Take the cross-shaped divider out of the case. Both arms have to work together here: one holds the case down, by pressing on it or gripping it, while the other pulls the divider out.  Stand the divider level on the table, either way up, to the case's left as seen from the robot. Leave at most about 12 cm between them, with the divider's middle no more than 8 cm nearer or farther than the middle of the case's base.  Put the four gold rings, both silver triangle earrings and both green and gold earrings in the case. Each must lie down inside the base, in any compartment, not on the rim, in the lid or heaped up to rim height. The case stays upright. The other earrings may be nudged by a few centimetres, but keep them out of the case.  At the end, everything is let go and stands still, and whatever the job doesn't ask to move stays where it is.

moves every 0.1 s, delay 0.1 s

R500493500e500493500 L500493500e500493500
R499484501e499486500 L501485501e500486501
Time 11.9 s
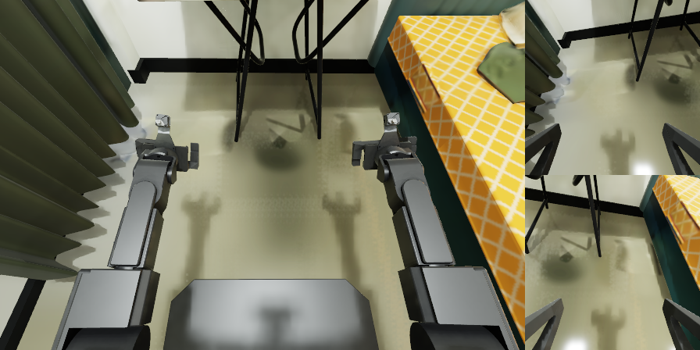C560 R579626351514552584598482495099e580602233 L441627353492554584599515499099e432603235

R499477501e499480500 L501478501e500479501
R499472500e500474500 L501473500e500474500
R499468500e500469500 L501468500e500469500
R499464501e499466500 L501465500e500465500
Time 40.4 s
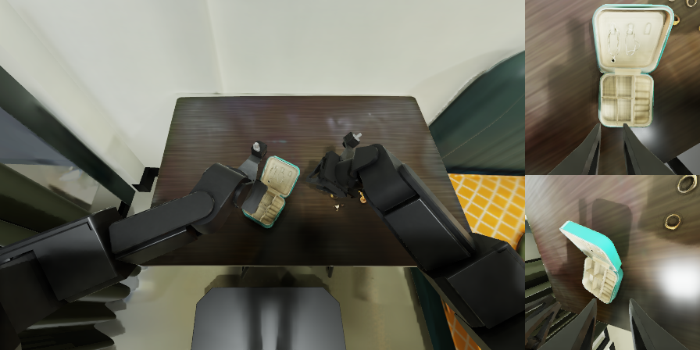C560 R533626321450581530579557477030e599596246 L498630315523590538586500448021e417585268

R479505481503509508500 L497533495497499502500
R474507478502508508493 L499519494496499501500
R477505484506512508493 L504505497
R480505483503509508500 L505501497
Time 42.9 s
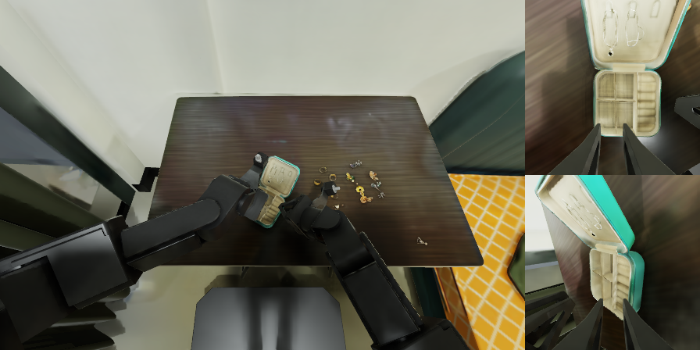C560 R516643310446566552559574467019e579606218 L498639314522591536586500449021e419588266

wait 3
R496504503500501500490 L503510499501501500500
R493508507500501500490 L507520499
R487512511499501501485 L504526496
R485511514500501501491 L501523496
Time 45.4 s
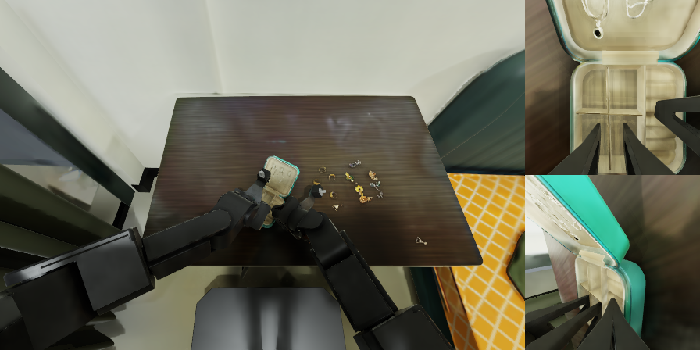C560 R510653314446564554556576467000e573607222 L500655314522590537586500449021e424592263

R500507503
R501507503
R501507503
R501507503
R500507503 L499500500500501501495
R501507503 L499500500500501501495
R500507503 L499499502500500500492
R500507503 L499498503500500500493
R501507503 L499498502500500500494
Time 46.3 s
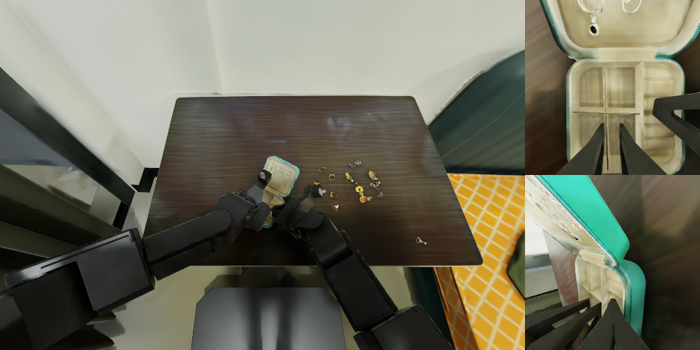C560 R510653314446564554556576467000e573607222 L500655314522591536585500448010e424592263

R500507503 L499498502501500500495
R500507503 L499498502500499500495
R500507503 L500498502
R500507503 L501498501
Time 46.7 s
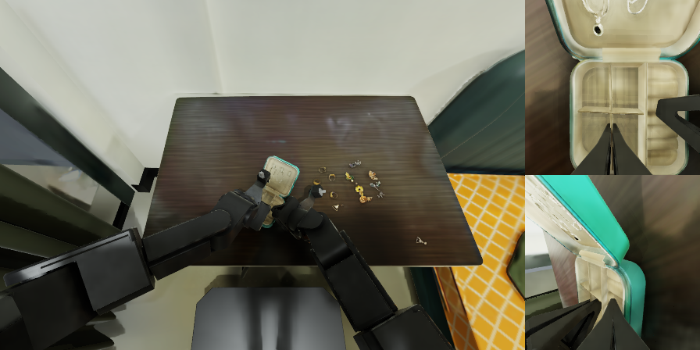C560 R510653314446564554556576467000e573607222 L499655314522591536586500449001e424591263

R501507503
R501507503
R500507503 L501497500
R500507503 L501496500501501500500
R500507503 L500494500
R501507503 L501492499501501498500
R501507503 L502490499502501497500
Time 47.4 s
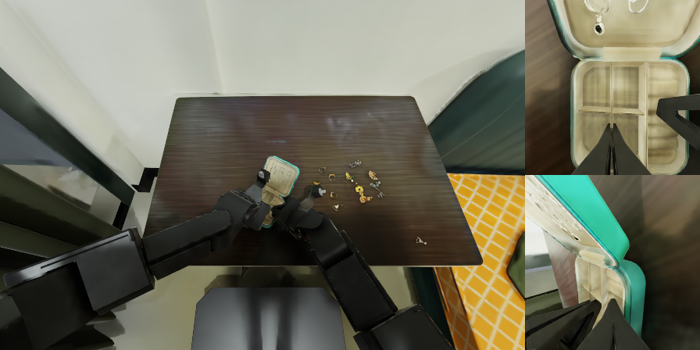C560 R510653314446564554556576467000e573607222 L499655314522591536586500448001e423591263

R501507503 L502488500502501497500
R500507503 L503486500502501497500
R500507503 L503485501502501497500
R501507503 L503484500502501497500
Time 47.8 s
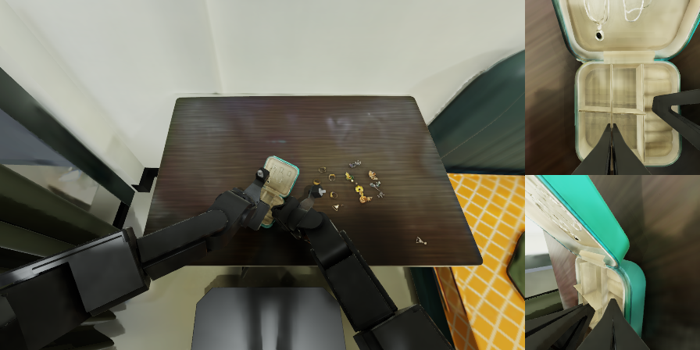C560 R510653314445564554556576467000e573607222 L499652314524590537585499447001e421591263

R501507503 L503484501503501497500
R501507503 L504483500502501497500
R501507503 L504481501
R501507503 L501481502
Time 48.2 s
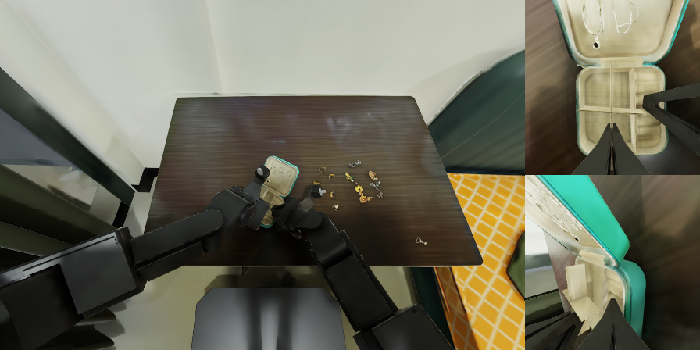C560 R510653314445564554556576467000e573607222 L501647312527589537584497445001e420590263

R501507503 L497482504
R501507503 L495487506
R501507503 L495491508503499500500
R501507503 L494494508503499500500
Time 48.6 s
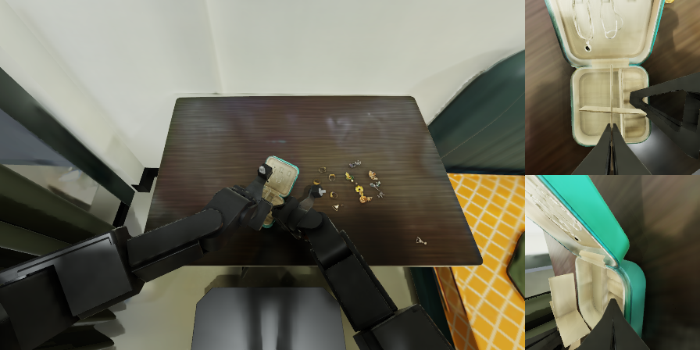C560 R510653314445564554556576467000e573607222 L502644311528589536584496445001e419590263

R501507503 L494494508
R501507503 L494495507
R501507503 L495495507
R501507503 L497496506
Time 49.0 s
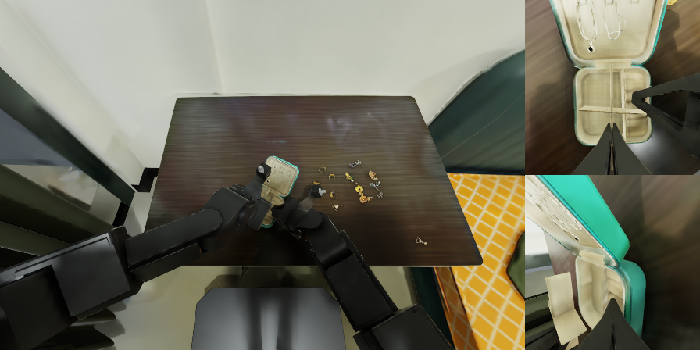C560 R510653314445564554556576467000e573607222 L501644312528588537584497446001e419589263

R501507503 L498497505
R501507503 L499498502
R501507503
R501507503
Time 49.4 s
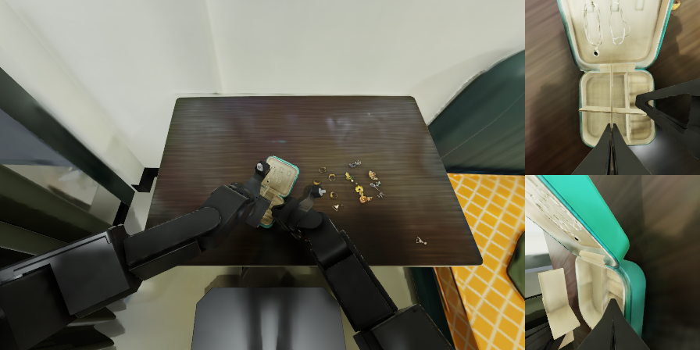C560 R510653314445564554556576467000e573607222 L500643313528588539584497446001e418588263

R501507503
R501507503
R501498503 L490499505499499502500
R501489503 L481498510498499503500
R502479503 L471496515498499503500
R499469505 L467498515497498503500
R509466501504499499500 L465501511497498503500
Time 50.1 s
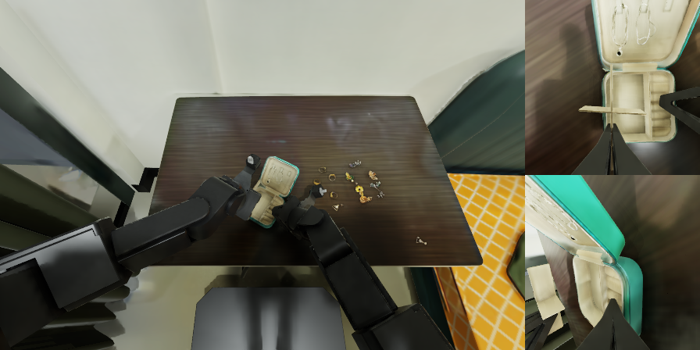C560 R511649313447568551556573461000e574607222 L491642318524590537585499447001e413585264

R519469495504499499500 L466503507498499502500
R525479495504494495500 L464506503
R524486499504490492500 L462508500
R519488508505486490500 L465512497
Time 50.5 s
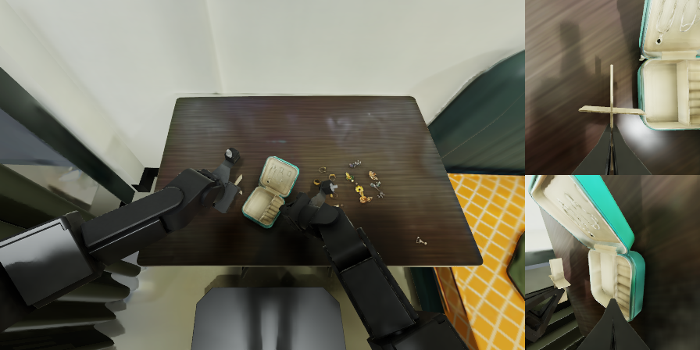C560 R519644310446569548561571466000e581606222 L478641321523590538585500447001e405580262

R510486513506483489500 L467517494e485495483
R509486518507482488534 L479526491497499501500e495503486
R509489516506481488534 L487533489496498501500
R511493515505482487526 L495532489496499501500
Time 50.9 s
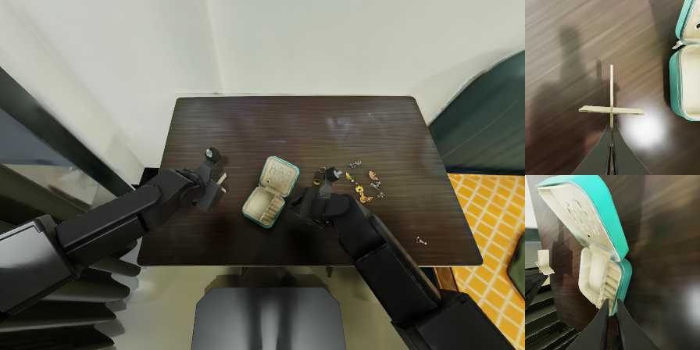C560 R522641312445575538576563485027e592602232 L468646323522589539585502448001e401578259

R512495516505483487507 L500530489496499500500
R512496515504482487500 L506527487496500499500
R513497514504482487500 L508526486496501500500
R514497516504483487500e515484531 L507519487496501500500
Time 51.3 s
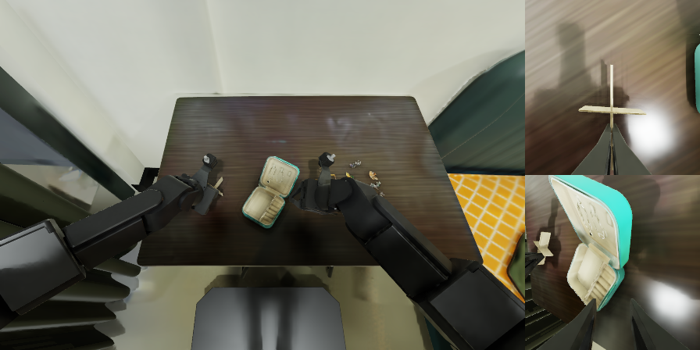C560 R526640316448581527585552508033e600597244 L467652323521589539586502449001e402579258

R514498515504483487500 L507514487496501500500
R513497515504483487500 L507510488497501499521
R516497516504483486500 L508510488497501499521
R517497517504484487500 L507510488497500499514
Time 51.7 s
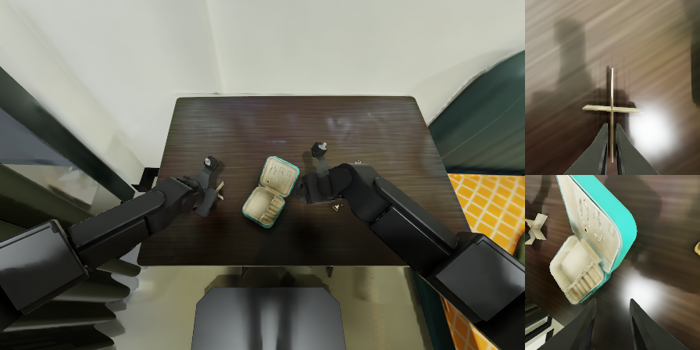C560 R529640318454587519587540528033e604592253 L467653323521590539586502448014e402579258

R516497516504484487500 L507510488497500499500
R516498515504483486500 L506507490
R516497516504483486500 L503504495
R516497516504483487500
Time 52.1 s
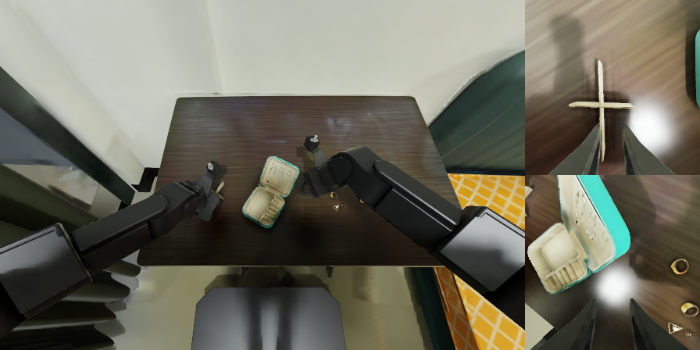C560 R534639322466593511582524553033e607585264 L468656320522590537585501448021e403580258

R517497516504484487500
R518497516503484486500
R517496516504484486500
R517496517504484487500
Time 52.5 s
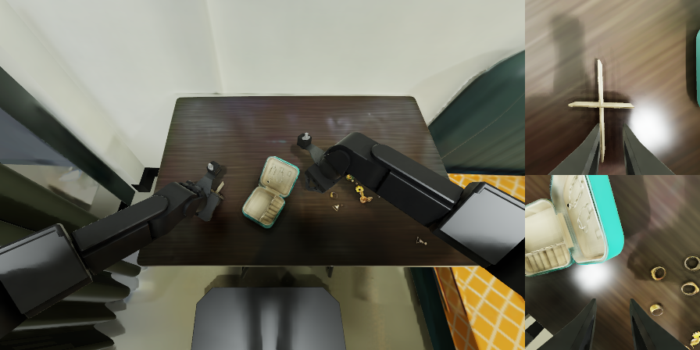C560 R538639326478597508569510572033e608579272 L468656320522590537585500448021e403581258

R518497515503483487500
R524504523503491490500
R526509527503498495500
R526512524502501496500
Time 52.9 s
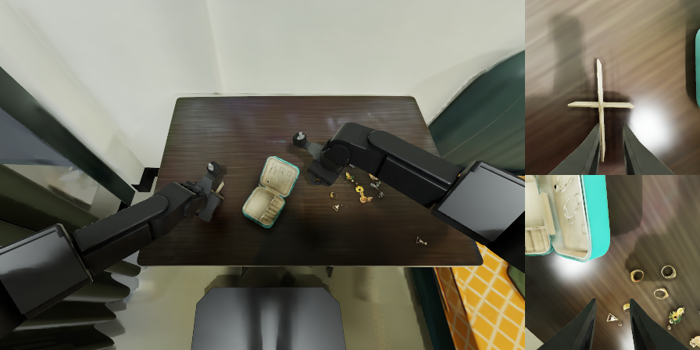C560 R542641332485599507558503582033e607574278 L468656320522590537586500448021e403581258

R517514515501501496500e498491510
R509513510501500497500e496494509
R503511506501499497500
R502508506
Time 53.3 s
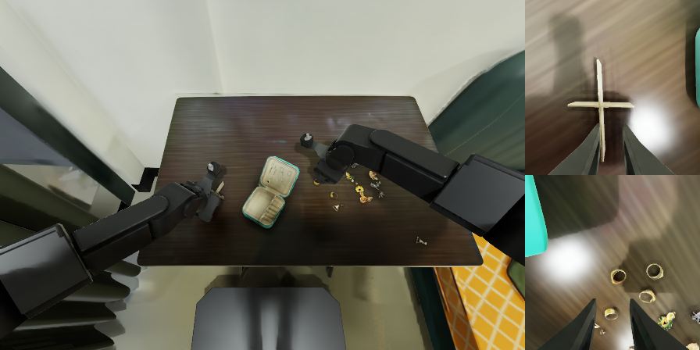C560 R548647334487599507560502580033e607573280 L468656320522590537586500448021e403581258

R498507506
R497506505
R500505504
R500505504
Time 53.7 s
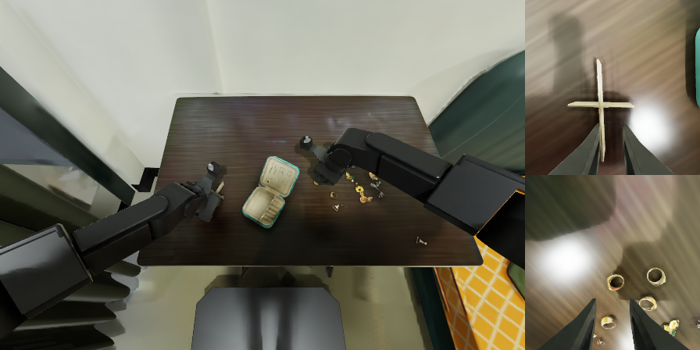C560 R547651335487599507560502580033e605574281 L468656320522590537586500448021e403581258

R499506504
R498505503
R499501503
R500499502
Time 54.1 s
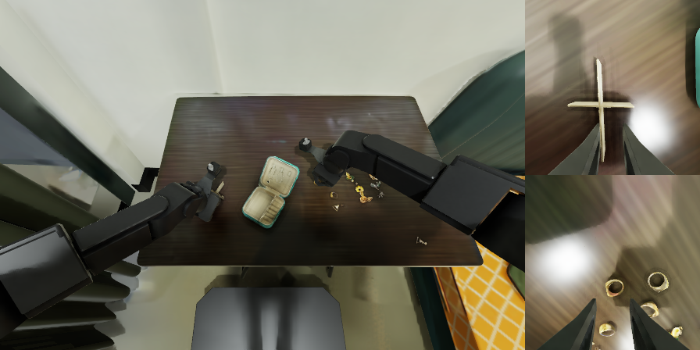C560 R547653336487599507560502580033e604574281 L468656320522590537586500448021e403581258

R500498503
R500498503
R499498503
R499497504
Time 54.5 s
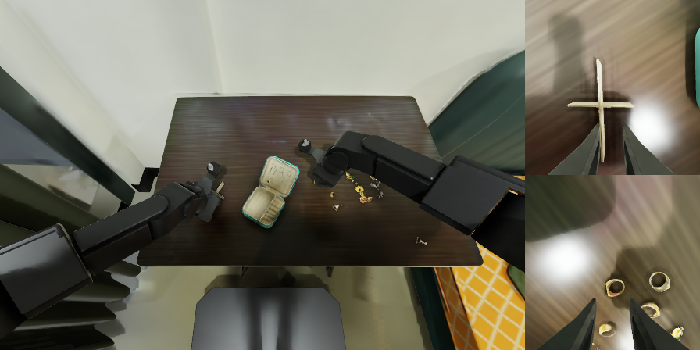C560 R547653335489599507559501581033e604574281 L468656320522590537586500448021e403581258

R499497504
R499497503
R500499501
hold
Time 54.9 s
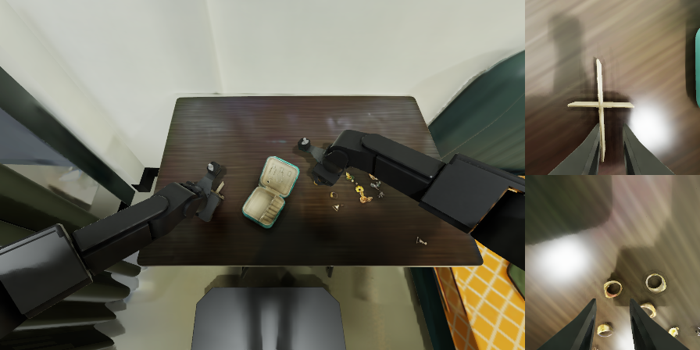C560 R547652336489599508559500581033e603574282 L468656320522590537586500448021e403581258

hold
R499505501 L500491500501501499500
R497510502 L500483500503502498500
R497513501 L498476502504502498500
R499513501 L493474503504502498500
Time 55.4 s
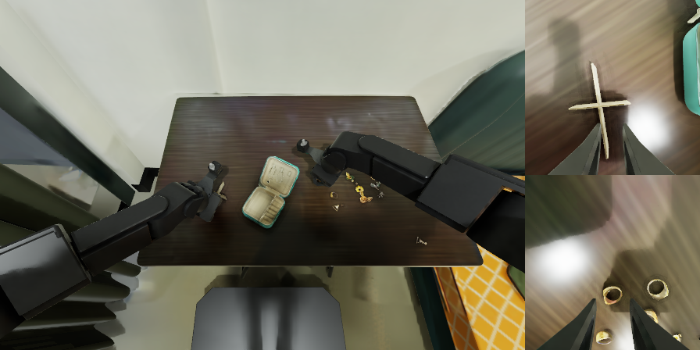C560 R545656337488599509558500581033e602574283 L470652319525589538584499446021e402580257

R502510501 L484476513502494500500
R502509500 L478479521499486502500
R501504500 L477480527499483501500
R501504499 L479479530499484501500
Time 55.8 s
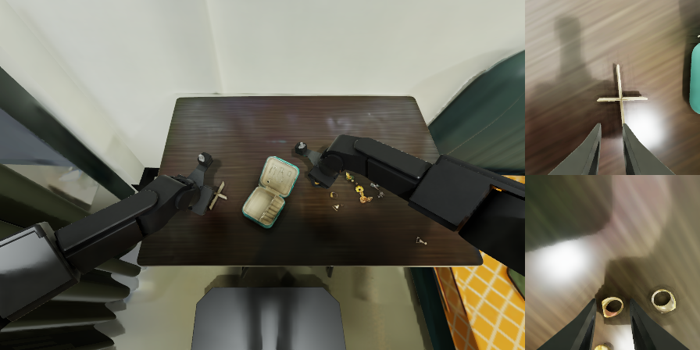C560 R545658337488599508558500581033e600575283 L463648323518591538592499460021e400578257

R501503498 L489482524501491500500
R501504498 L493482526502491500500
R501503498 L487486522500489501500
R501503498 L489484525501490500500
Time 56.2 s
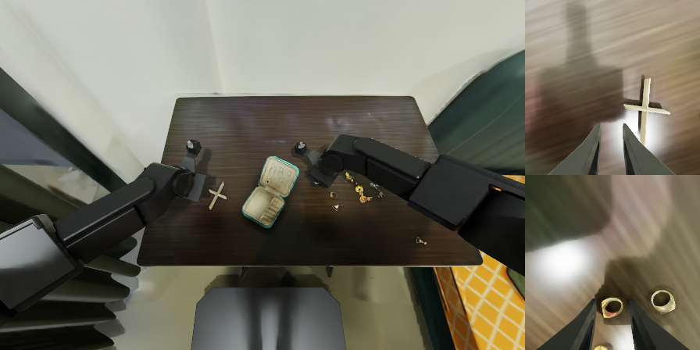C560 R545658337488599508558500581033e600575283 L458645328511592537597499474021e401578258

R501503498 L491485520502494500500
R501503498 L493487517501495500500
R502504498 L492488516500494501500
R501503498 L493486519502494501500
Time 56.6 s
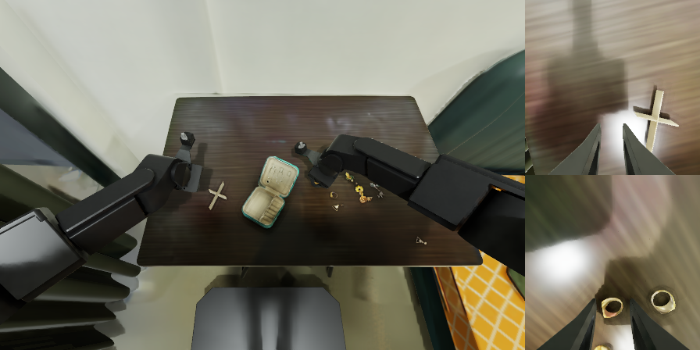C560 R545658337488599508558500581033e600575283 L455643331507593536598500482021e402578260

R502503498 L494486518502495500500e504500505
R501504498 L494488515501495500500
R501504498 L493489515502495501500
R501503498 L493490513502496501500
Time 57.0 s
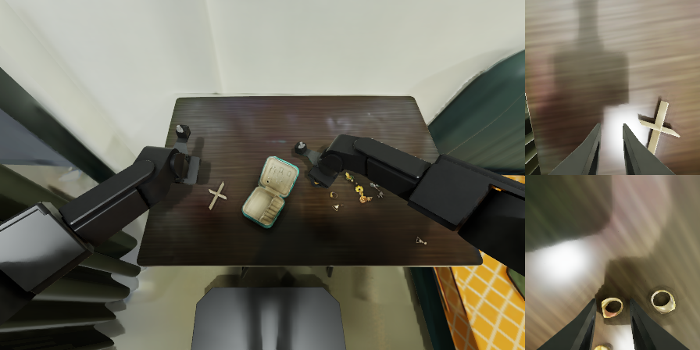C560 R545658337488599508558500581033e600575283 L454641334505593535599499489021e403579261

R501503498 L493489515502497501500
R501504498 L495488514502498501500
R501503498 L497489512503498500500
R502504498 L499490510
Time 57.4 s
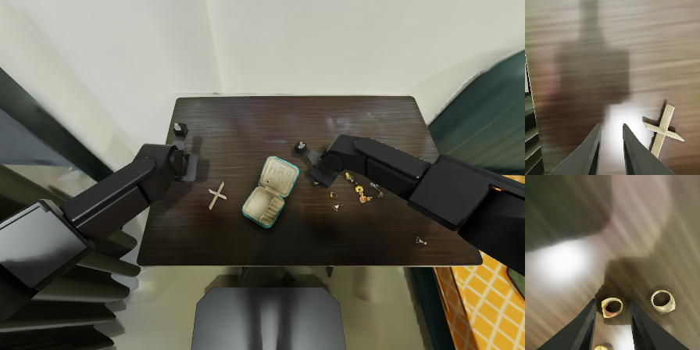C560 R545658337488599508558500581033e600575283 L452641335503594535600500491021e404579262

R502504498 L499491509
R501503498 L499491508
R502503498 L499492508
R501504498 L499493506
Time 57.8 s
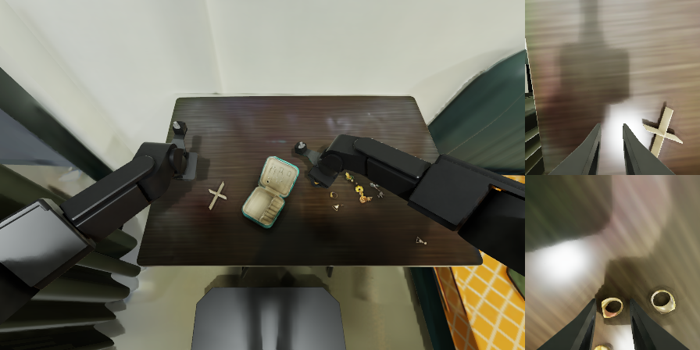C560 R545658337488599508558500581033e600575283 L452640337503593536600500492021e404579262

R501504498 L499496503
R501503498
R501504498
R501504498
R501503498
R502504498
R501503498499500500495
R502503498499500500495
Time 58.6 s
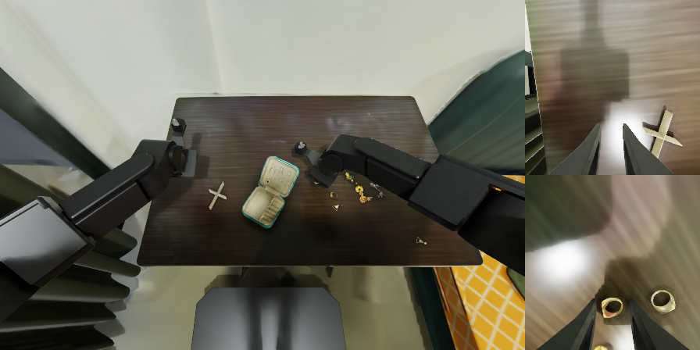C560 R545658337488599508558500581032e600575283 L452639337503593537600500492021e404578262

R501503498499500500492
R501503497499500500492
R501503497499500500492
R501503496499500500492
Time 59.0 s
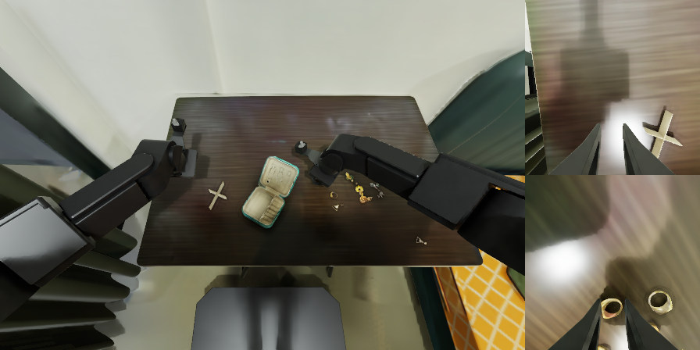C560 R546658338488599509558500581021e600575284 L452639337503593537600500492021e404578262

R501503496499500500492
R501502497500500500492
R501502497500500500495
R501502497499500500506
